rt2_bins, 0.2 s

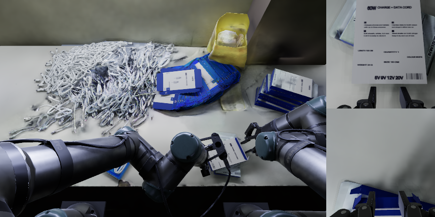R 282 -334 42, -10 36 -93, -96 -27 0, 35. L 232 -155 38, 10 -35 -93, -96 -27 0, 35. Camera 69 -1 768, 47 1 -88, 1 -100 -1

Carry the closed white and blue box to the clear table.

0 127 130 128 128 128 128 154 128 126 128 128 128 128 154
